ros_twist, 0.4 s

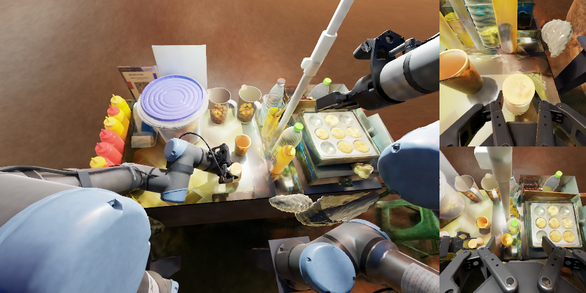R 377 -361 400, 45 -2 -89, 0 -100 2, 88. L 350 -119 60, 0 -71 -71, -100 1 -1, 54. Camera 73 -6 752, 50 -8 -86, -9 -100 3

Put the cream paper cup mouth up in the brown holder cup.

right_twist: {linear: {x: 0.000, y: 0.000, z: 0.000}, angular: {x: 0.00, y: 0.00, z: 0.00}}
right_gripper: {position: 0.088}
left_twist: {linear: {x: 0.000, y: 0.000, z: 0.027}, angular: {x: 0.00, y: 0.00, z: 0.00}}
left_gripper: {position: 0.053}
